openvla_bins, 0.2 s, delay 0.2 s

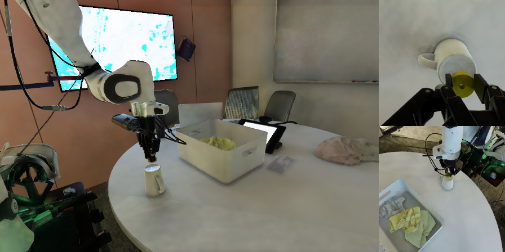R -151 119 716, 5 95 29, -66 -19 73, 35. Camera 473, -6 -95 -30

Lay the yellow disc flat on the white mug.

128 131 129 128 128 128 0
